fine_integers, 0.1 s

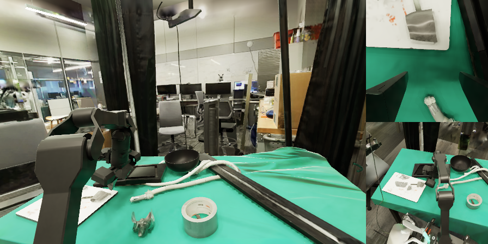R 355 276 69, -2 26 -96, 99 16 2, 63. Camera 5 -205 397, 85 48 -21, 48 -88 -5
35495,27605,6904,-19044,-22357,-2760,6263

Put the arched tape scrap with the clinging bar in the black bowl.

32347,33713,6299,-16824,-23489,-3030,6426
